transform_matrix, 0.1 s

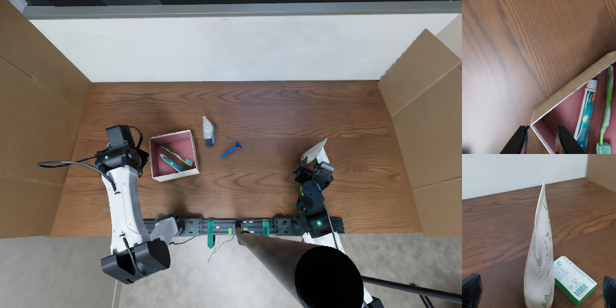R 232 -296 187, 87 -43 -25, -44 -90 0, 74. L 223 382 215, 17 36 -92, 91 -41 1, 19. Camera 28 31 907, 32 0 -95, -1 -100 0
right matrix: 0.228 -0.441 0.868 0.232 -0.111 -0.897 -0.427 -0.296 0.967 0.001 -0.254 0.187; gripper: 0.074
left matrix: 0.373 0.912 0.170 0.223 0.837 -0.410 0.362 0.382 0.400 0.008 -0.917 0.215; gripper: 0.019

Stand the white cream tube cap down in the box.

right matrix: 0.230 -0.444 0.866 0.231 -0.111 -0.896 -0.430 -0.296 0.967 0.003 -0.256 0.185; gripper: 0.073
left matrix: 0.352 0.922 0.160 0.186 0.819 -0.386 0.424 0.397 0.453 -0.018 -0.892 0.231
